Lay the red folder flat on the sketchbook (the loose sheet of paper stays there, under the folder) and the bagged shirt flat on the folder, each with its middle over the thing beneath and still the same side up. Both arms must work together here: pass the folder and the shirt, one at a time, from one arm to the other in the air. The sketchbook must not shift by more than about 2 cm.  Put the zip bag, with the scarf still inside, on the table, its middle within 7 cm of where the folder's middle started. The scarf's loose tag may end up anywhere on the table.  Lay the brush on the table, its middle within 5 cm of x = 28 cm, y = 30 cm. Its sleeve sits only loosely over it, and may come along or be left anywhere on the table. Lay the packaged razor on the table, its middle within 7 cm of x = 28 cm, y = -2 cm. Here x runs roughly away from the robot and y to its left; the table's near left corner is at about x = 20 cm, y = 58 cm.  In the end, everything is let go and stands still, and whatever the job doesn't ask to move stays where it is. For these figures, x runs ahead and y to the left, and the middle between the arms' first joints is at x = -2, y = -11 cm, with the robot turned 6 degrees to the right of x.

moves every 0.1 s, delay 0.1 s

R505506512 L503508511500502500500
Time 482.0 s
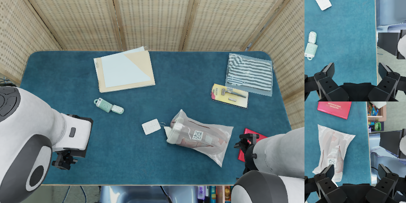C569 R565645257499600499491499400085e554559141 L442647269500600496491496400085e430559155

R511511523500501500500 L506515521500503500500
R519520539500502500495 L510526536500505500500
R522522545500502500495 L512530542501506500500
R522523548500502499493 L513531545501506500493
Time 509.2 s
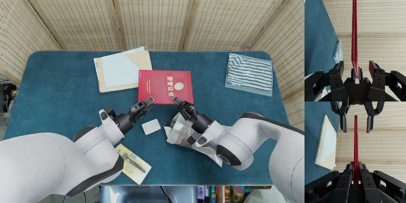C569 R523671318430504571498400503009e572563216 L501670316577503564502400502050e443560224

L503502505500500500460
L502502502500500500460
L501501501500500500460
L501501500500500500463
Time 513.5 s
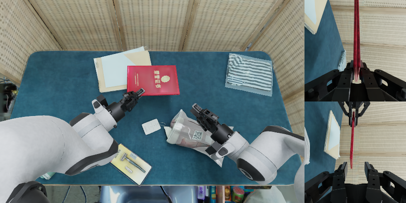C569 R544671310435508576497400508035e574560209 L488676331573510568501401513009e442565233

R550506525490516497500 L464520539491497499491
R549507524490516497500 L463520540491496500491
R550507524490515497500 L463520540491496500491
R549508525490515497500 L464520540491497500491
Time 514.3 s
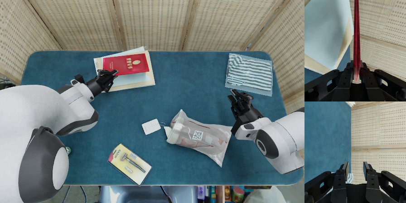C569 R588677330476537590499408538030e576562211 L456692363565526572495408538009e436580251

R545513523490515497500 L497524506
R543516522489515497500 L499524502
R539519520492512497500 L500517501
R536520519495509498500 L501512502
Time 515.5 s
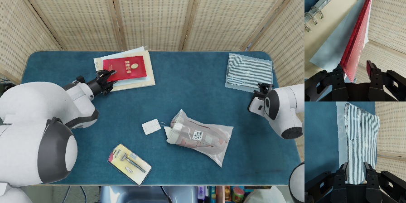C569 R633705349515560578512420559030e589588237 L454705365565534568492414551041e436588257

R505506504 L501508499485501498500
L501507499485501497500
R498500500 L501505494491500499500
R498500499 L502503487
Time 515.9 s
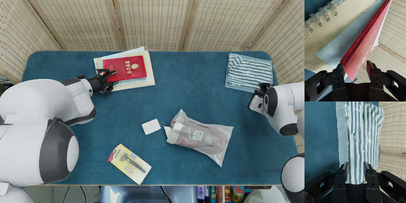C569 R636707350517561577513421560030e589592240 L454707365567545559490426567041e436588256

L505502476
L506503471
L505484474
L505468475
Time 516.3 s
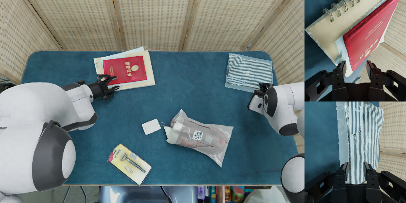C569 R635707350517561577513421560030e589592239 L456707356567546559490427568041e437583253

L503465479
L503476484
L502493493
hold
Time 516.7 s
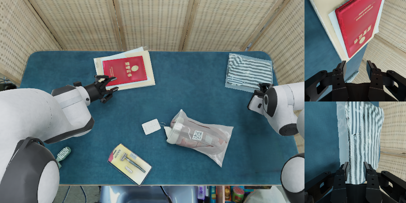C569 R635707350517561577513421560030e589592239 L457695349566545560489427567041e436573244

L500503499
L500502500
L500502500
hold
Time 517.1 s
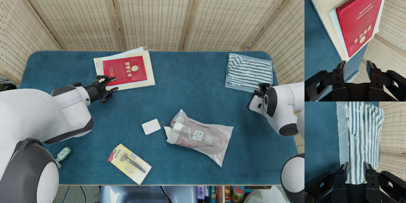C569 R635707350517561577513421560030e589592240 L457695349566546559490427568041e436573244

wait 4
R501503501
R501506503
R501506503
R502506503499499500500
R503506503
R502505503
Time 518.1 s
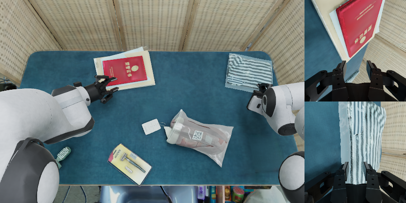C569 R635709351517561577512421560030e589594240 L457695349566546559490427568041e436573244

R502507503
R502506503
R502505502
R501505502
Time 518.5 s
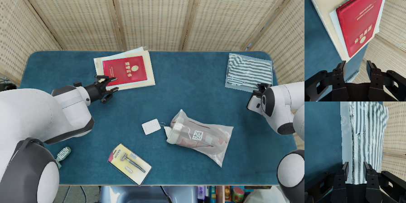C569 R636712352517562577512421560030e590596241 L457695349566546559490427568041e436573244

R501505502
R501505502
R501506502
R501505502
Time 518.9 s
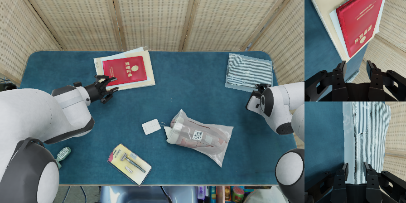C569 R636714352516562577513421560030e590597242 L457695349566546559490427568041e436573244

R501506503
R500500500
R500500500
hold
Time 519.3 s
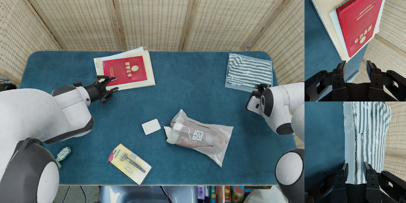C569 R636713352517562577512421560030e590597242 L457695349566546559490427568041e436573244

hold
R500500500
R500498500
R501499502500500500494
R501500503500500500494
R501502504500500500492
R500503504
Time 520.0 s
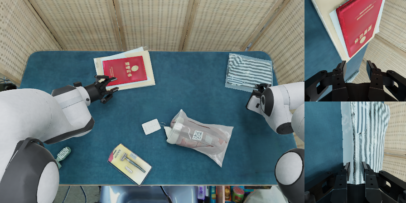C569 R636713353517561577512421560023e590598242 L457695349566546559490427568041e436573244

R501502505
R501501504
R501499504499500500495
R500497503499500500495
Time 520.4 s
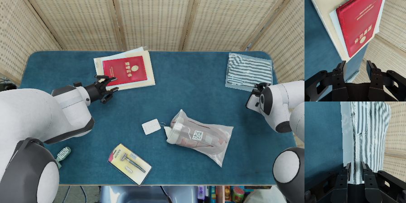C569 R637714354517561577512421560019e590599243 L457695349566546559490427568041e436573244

R500496503500500500481
R500498501500500500485
R500500500500500501488
R501500500500500501490
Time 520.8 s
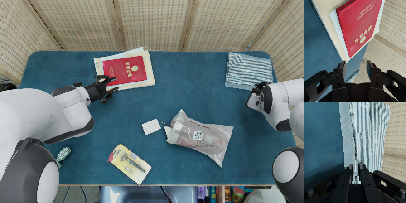C569 R637713355517562577512421560010e590599243 L457695349566546559490427568041e436573244

R501500500500500500491
R500500499500500500491
hold
hold
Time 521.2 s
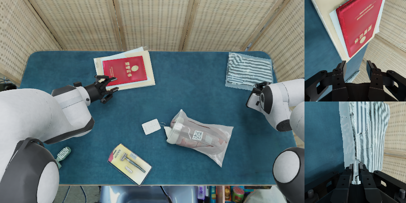C569 R637713355517562577513421560010e590599243 L457695349566546559490427568041e436573244

hold
hold
R500492500 L505494496504500501500
R500485500 L510488492509500502500
R500475500 L517480486515499502500
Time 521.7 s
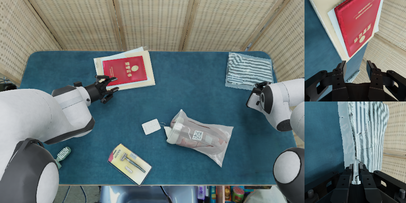C569 R637711355517561577512421560010e590598242 L458694348566544561491424565041e436572243

R500471499 L520477482518499503500
R500465500501498500491 L520476482519498504500
R501460502503497500491 L519477483518498504500
R502455503505495500491 L519476483518498504506
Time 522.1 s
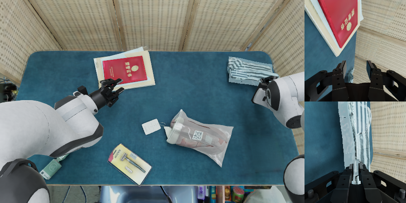C569 R637698356516560578511420559010e590591238 L467684342564531571495410544041e437566235

R501452504505494500491 L519477482519499504506
R499451505506494500491 L519476482519499504506
R500451505506494500491 L519476483519498504500
R493457504506494500491 L519476483518498504500
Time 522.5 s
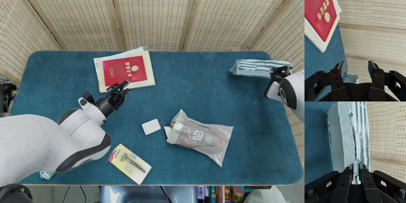C569 R637677358510553584506415553010e591582230 L475675335562514577501402517048e439562229

R488462502506493500491 L520476482518498503500
R476469499504494500491 L518477482518499504500
R468474497501495500491 L518477483519498504500
R456483495499495500491 L518476483518499504506
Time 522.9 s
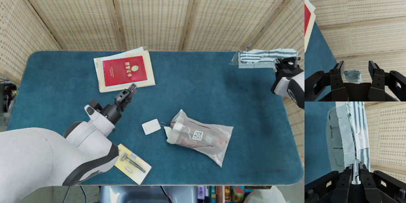C569 R630661359502547588501412547010e588574224 L484665328561497579507401490048e440560225

R450488495498495500491 L519476482518499504506
R446492493498495500491 L514482486514499503505
R446491493499495500491 L509488491510498501500
R445491492499495500491 L503495496505498501500
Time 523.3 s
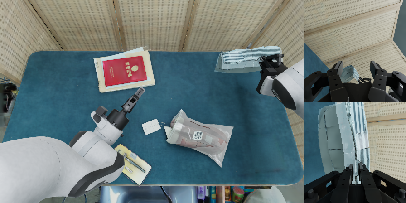C569 R608656357495549587497413549010e580567219 L491656322561482577512406468055e441559223

R446493492499495500491
R446492493499496500491
R446492493499496500491
R446492493499495499491
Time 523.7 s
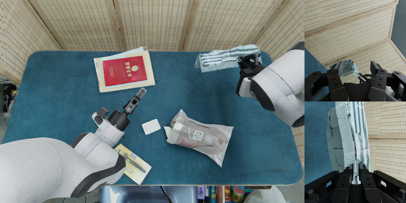C569 R584653354488550586493413550010e571563215 L492655322560480577513407465055e442559223

R446492493499495499491
R447492494499496500491
R446491494499496500491
R446491494499495500491
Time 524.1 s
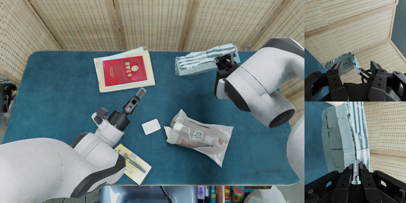C569 R560650351481551584489414550010e564560212 L491655322560480577513407465055e442559223

R446492493498495500491
R446492493498495500491
R446491494499496499491
R447491495499496500491 Le495500502
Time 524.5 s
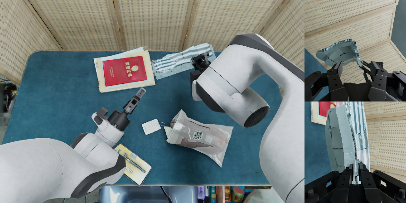C569 R536646348475553581484415551010e558559211 L491655322560480577513407465055e442559223

R447492495499496500491 Le494500502
R460494497499496500491
R472496499
R491498502 L502500500
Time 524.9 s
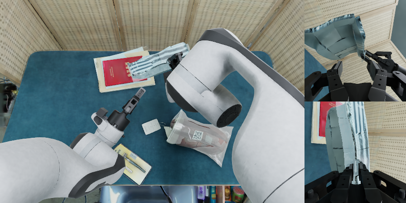C569 R516643345470554578481416551010e554559211 L491655322560480577513407465055e440559223

R498500502
R502500502
R502500501
hold
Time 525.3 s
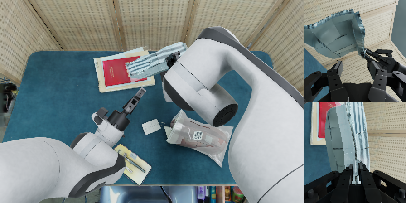C569 R515643346470554578481416551010e553560212 L491655322560480577513407465055e440559223

hold
hold
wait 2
L503498508
L506496516
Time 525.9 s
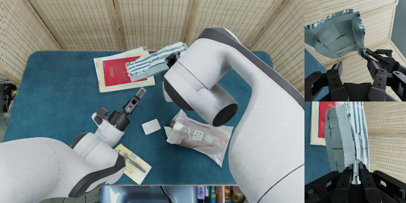C569 R515643346470554578481416551010e553560212 L492655322560480577513407465055e440559223

L510493527
L512492532
L511492531
L509493528
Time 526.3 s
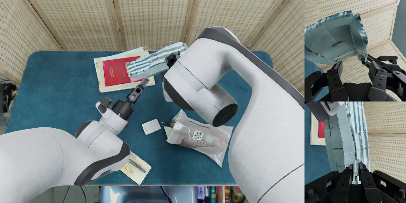C569 R515643346470554578481416551010e553560212 L495651333560480577513407465055e441561226

L506494524
L506493523
L505495518
L504497513
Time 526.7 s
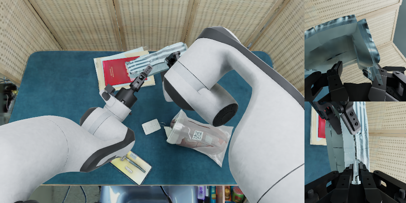C569 R515643346470554578481416551010e553560212 L498648343560480577513407465055e442562228

L502500506500500500460
L501500502500500500460e496501502
L500501501500500500460e496500502
R497500499 L500501501500500500460
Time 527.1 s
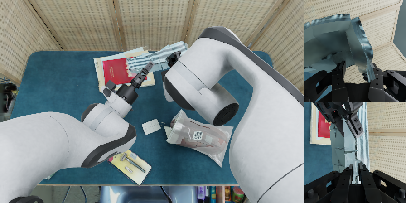C569 R515643346470554579481416551010e553560212 L498648345560479577513407465038e442563229

R497499499 L500501501499500500467
R497498498 L500502502499500500476
R497497498 L499503502499500501481
R497497498 L499503502499500501482
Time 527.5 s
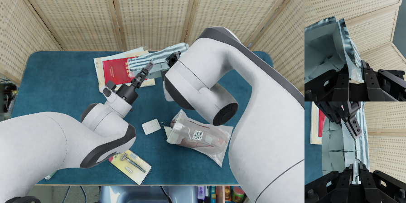C569 R515644346470555578481416551010e553560213 L499647344561479577513407465018e441563229

R497497498 L499503502499500500482
R498497498 L499503502
R498497498 L500503502
R498497498 L500503502
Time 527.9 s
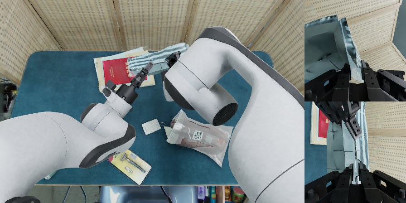C569 R515644346470555578481416551010e553560213 L499647345561479577513407465018e441563229

R498497498 L500504502
R498497498 L500504502
R498497498 L500503502
R498497498 L499503502
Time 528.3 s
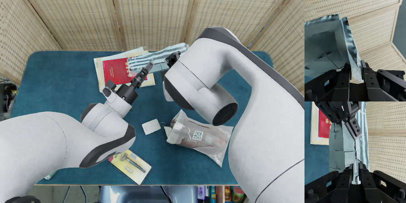C569 R515644346470555578481416551010e553560213 L499647345561479577512407465017e441563229

R498496498 L499503502
R498496498 L499503502
R498497498 L499504502
R498497498 L499504502
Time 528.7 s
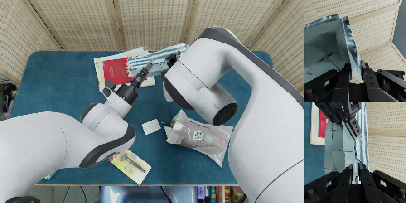C569 R515644346470555578481416551010e553560213 L499647345561479577512407465016e441563229

R498497498 L499504502
R499497498 L500504502
R499497498 L500504502
R499497498 L500504502
